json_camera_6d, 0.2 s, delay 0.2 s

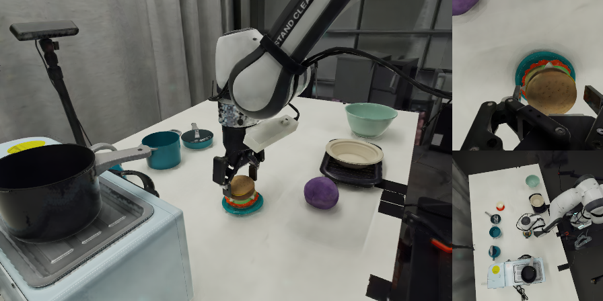R 35 89 680, 5 90 44, -69 35 -63, 88. Camera 441, -4 -89 -46
{"arm": {"position": [0.035, 0.089, 0.680], "rotation": [0.719, 0.270, -0.640, -0.693, 0.346, -0.633], "gripper": 0.088}}

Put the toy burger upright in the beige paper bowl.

{"arm": {"position": [0.036, 0.089, 0.684], "rotation": [0.727, 0.291, -0.622, -0.686, 0.356, -0.634], "gripper": 0.087}}
